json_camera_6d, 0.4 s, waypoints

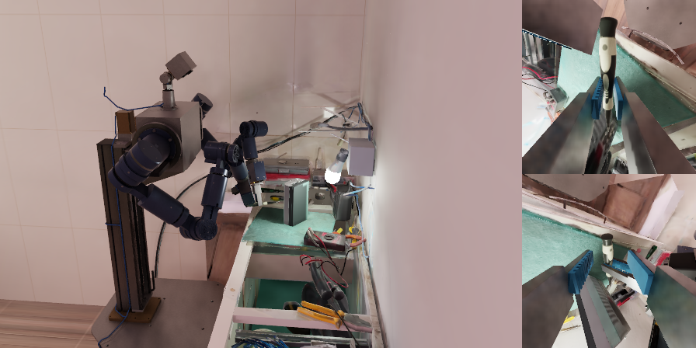R -46 99 1860, 16 56 81, -24 -78 59, 41. L -8 116 1901, 17 98 -5, -31 10 94, 13. Camera 845, 0 -94 -34
{"right": {"position": [-0.046, 0.099, 1.860], "rotation": [-0.958, 0.285, -0.007, -0.235, -0.776, 0.586], "gripper": 0.041}, "left": {"position": [-0.008, 0.116, 1.901], "rotation": [-0.934, 0.145, -0.327, -0.314, 0.105, 0.944], "gripper": 0.013}}

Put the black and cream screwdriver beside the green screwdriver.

{"right": {"position": [-0.048, 0.087, 1.844], "rotation": [-0.957, 0.290, -0.006, -0.239, -0.773, 0.587], "gripper": 0.041}, "left": {"position": [-0.008, 0.115, 1.901], "rotation": [-0.934, 0.145, -0.327, -0.314, 0.105, 0.944], "gripper": 0.000}}
